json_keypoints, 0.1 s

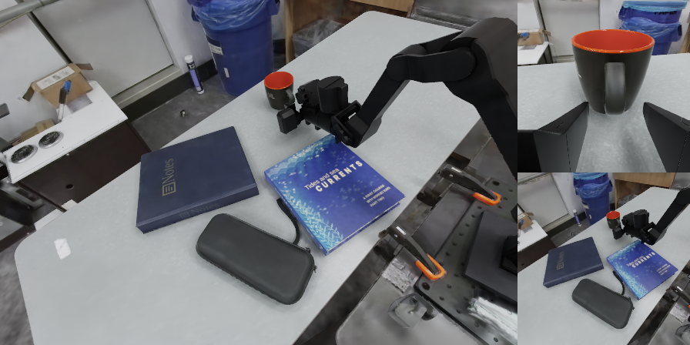R 555 -172 45, 90 -36 -26, -37 -93 0, 47. Camera 228 323 516, 45 -40 -80, -79 -60 -14
{"arm": {"points": [447.7, -128.9, 75.9, 567.8, -141.0, 45.3, 542.8, -203.2, 45.1]}}

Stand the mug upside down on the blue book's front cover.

{"arm": {"points": [451.3, -130.3, 75.0, 571.5, -142.1, 44.4, 546.5, -204.6, 44.3]}}
